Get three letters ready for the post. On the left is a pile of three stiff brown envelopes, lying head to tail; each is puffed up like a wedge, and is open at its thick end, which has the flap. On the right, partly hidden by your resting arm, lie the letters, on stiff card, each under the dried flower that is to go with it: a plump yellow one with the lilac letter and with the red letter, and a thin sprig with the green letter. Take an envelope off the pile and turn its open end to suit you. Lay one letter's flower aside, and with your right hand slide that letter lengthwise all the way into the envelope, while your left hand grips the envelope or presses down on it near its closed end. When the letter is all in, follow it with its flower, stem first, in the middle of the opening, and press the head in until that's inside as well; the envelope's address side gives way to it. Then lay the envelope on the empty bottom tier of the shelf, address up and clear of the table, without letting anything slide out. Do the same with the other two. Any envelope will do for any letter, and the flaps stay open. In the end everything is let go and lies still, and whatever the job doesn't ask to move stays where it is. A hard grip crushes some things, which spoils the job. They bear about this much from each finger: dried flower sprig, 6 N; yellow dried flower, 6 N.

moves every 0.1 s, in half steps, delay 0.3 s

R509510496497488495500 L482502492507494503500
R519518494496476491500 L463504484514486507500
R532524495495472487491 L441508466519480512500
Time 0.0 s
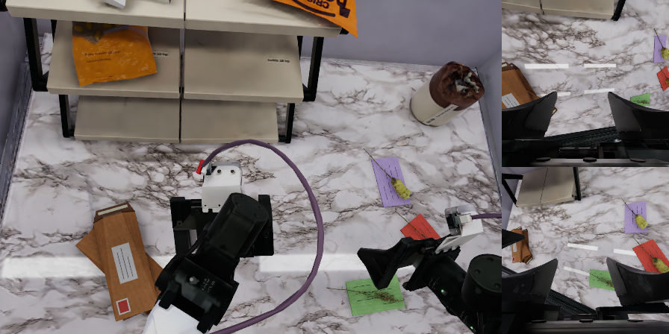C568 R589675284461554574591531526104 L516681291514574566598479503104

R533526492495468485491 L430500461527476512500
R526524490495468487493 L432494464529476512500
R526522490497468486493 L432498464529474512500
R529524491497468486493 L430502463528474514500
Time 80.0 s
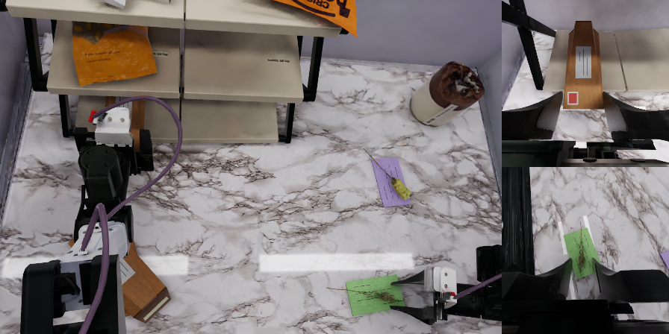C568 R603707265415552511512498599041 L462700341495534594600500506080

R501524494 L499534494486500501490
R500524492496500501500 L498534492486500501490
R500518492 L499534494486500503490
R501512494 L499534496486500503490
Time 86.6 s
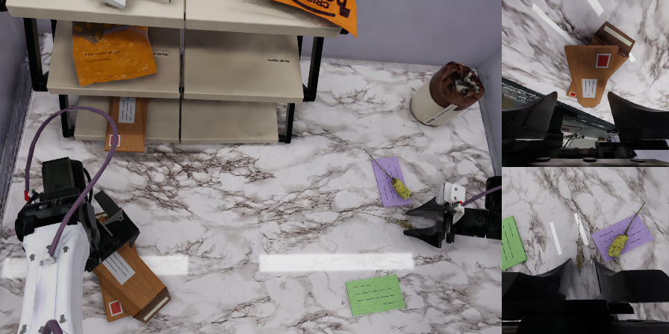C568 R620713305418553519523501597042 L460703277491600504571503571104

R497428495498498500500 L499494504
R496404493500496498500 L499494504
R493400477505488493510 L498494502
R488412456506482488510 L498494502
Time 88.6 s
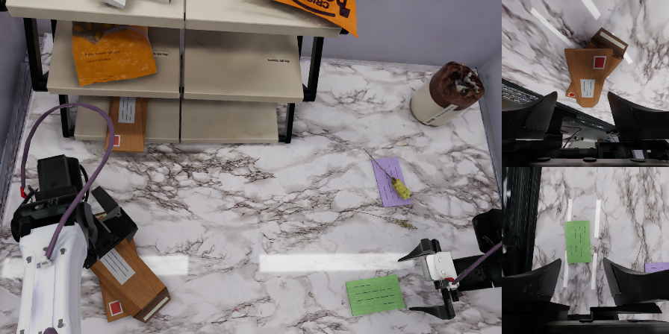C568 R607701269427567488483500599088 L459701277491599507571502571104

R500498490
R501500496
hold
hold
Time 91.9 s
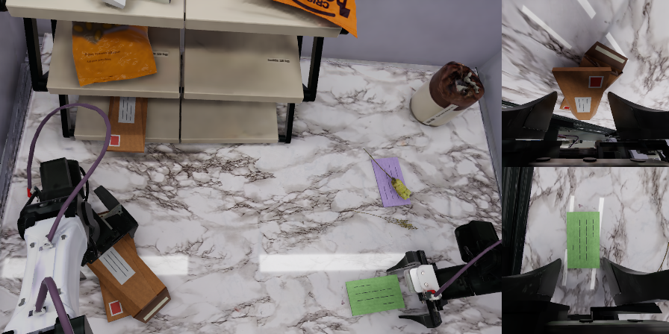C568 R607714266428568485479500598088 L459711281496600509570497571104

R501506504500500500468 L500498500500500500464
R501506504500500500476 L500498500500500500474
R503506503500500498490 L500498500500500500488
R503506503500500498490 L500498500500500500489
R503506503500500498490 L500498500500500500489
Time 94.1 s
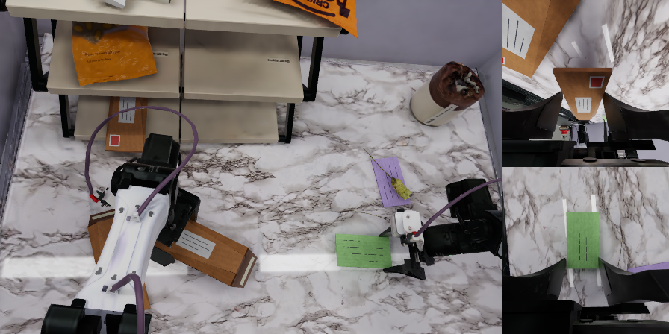C568 R598706288428570496499505600067 L500704288502600496535503594079

R493480522507502503490 L597528546509460504490
R494480520507502503490 L553542535509472504490
R494480520507502503490 L524552525510480506490
R494482518506500501490 L505554515506486507490
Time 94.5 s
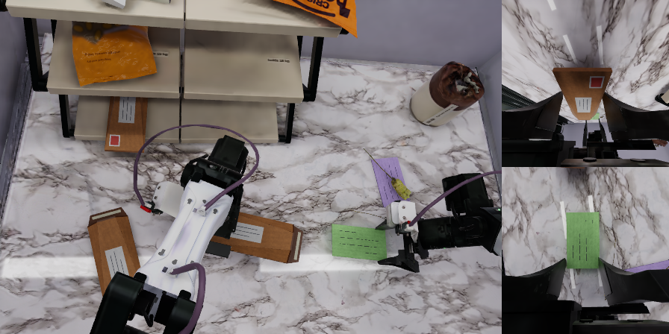C568 R597706290428569498502505600067 L521708293502600497516502599079

R495486513 L498556502502492508490
R495490505 L497544497499496506490
L500530498499498506490
L500516500501498506525
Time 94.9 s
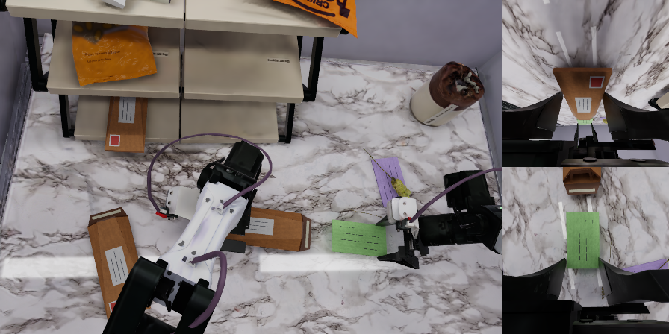C568 R597704293428569500503503600067 L524714295502600500508500600079

L500512500499498506525
L500512498499498506522
L499512496499498506500
L499512496499498506500
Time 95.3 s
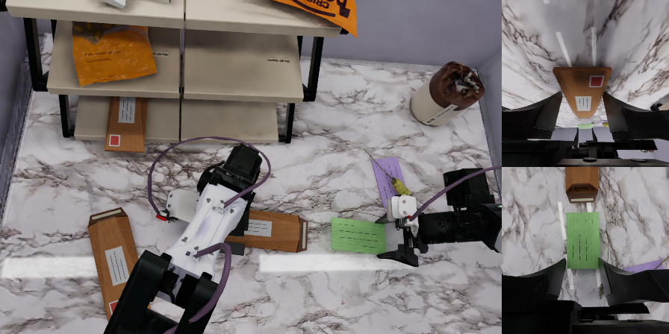C568 R597704293428569500503503600067 L524716295502600501507499600102

L500508498
L498506498
L493484489495500503500
L492464481489500505500
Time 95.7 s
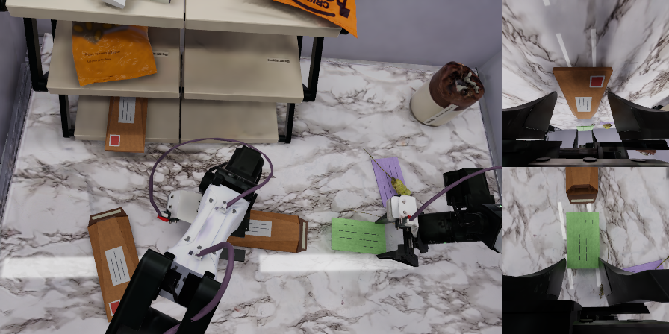C568 R597704293428569500503503600067 L524717295501600500507500600104

L491436486492508508500
L493410497497516507500
R502504498 L493420506503538514500
R502504498 L486438503506560519500
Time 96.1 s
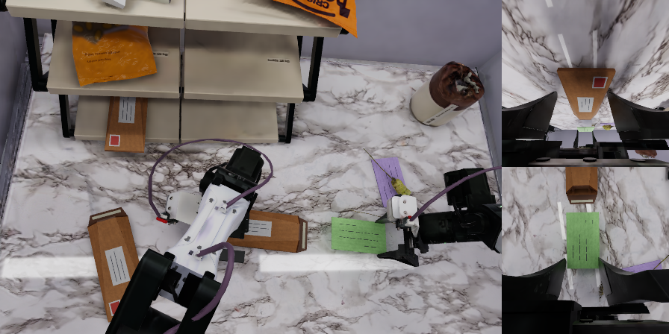C568 R596704293428569501503502600067 L523714294498600497507503600104

R502502498 L484456504511586530500
R502502498 L483470506515604538500
L487478513523616540500
L488482519530622540500
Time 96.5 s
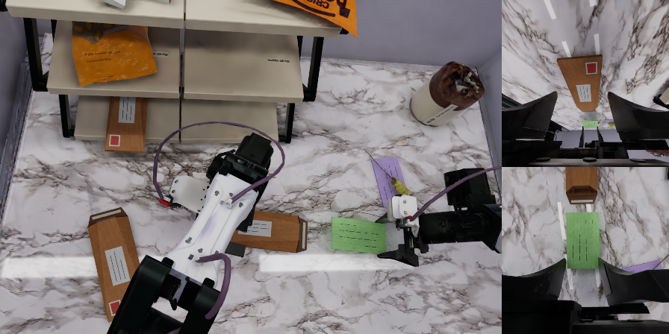C568 R596704293428569501503502600067 L523707296489599503532501595104

L487482523534620533500
L486478522539614528500
L490464529543604519500
L498456537546596512500
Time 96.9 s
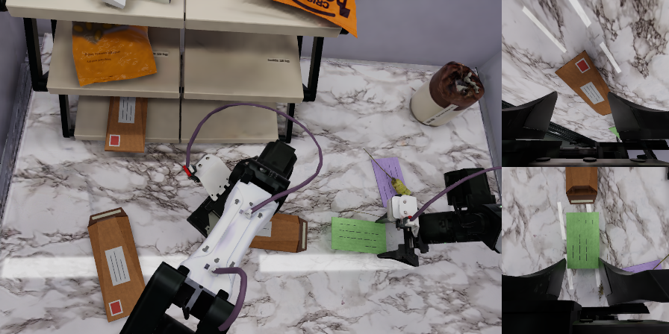C568 R596704293428569501503502600067 L522708296479596517572504569104

L508456543547590508500
L509460541546586504500
L513462538545584500500
L517460537546584496500
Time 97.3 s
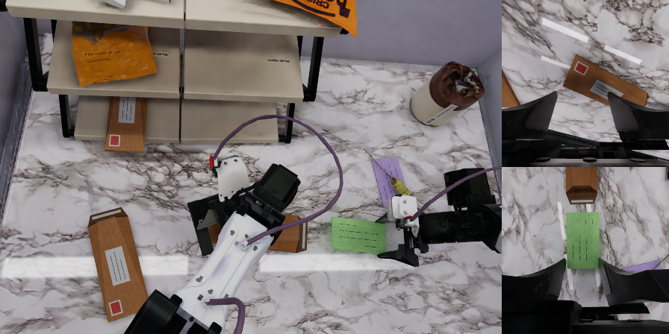C568 R596704293428569501503502600067 L519708295484591538595504530104

L525456537547586489500
L529456538546588487500
L525456537545586484500
L524454535545586480500
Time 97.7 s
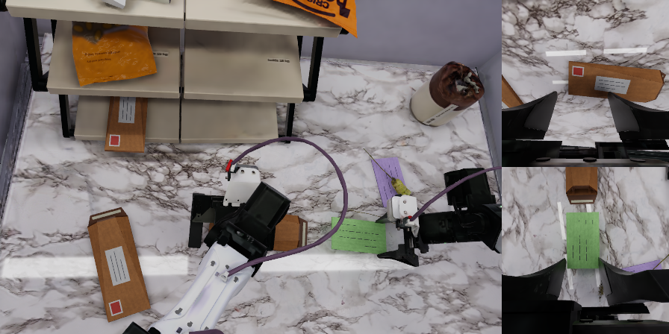C568 R596704293428569501503502600067 L519708295500585553600505492104

L524454532544582478500
L527452529542580476500
L530450526541576474500
L532450523539574473500
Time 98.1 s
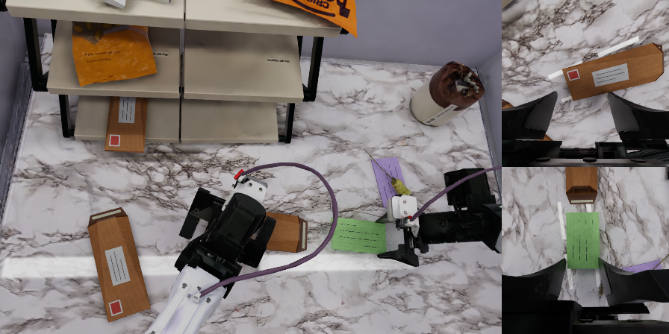C568 R596704293428569501503502600067 L517709296523579557591503459104

L529450518537572473500
L528450516537570471500
L527454510535570472500
L526462504531570473500
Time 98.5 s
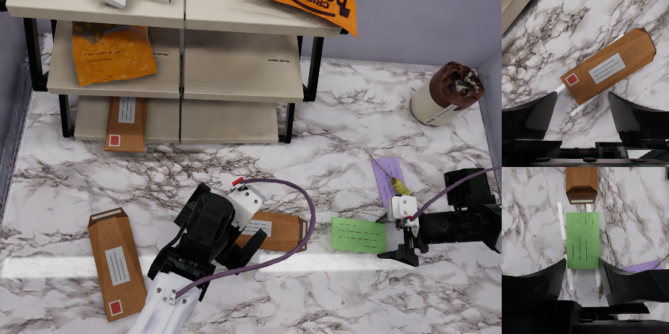C568 R596704293428569501503502600067 L518709297546571553576499435104

L522472499527570473500
L521474495524570472500
L521468495523570468500
L522460497523572466500
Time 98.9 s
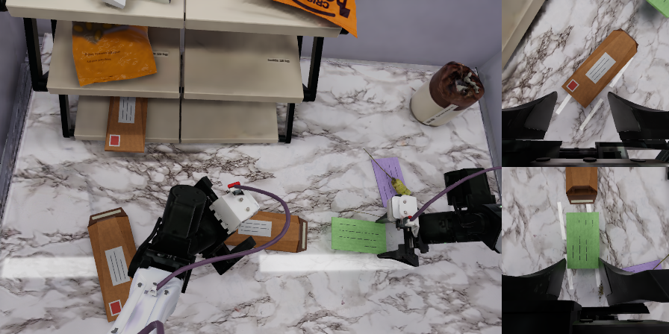C568 R596704293428569501503502600067 L518708297567561542554498416104

L520458496521572465500
L514462491518570463500
L513464487514564464500
L511464483510558463500
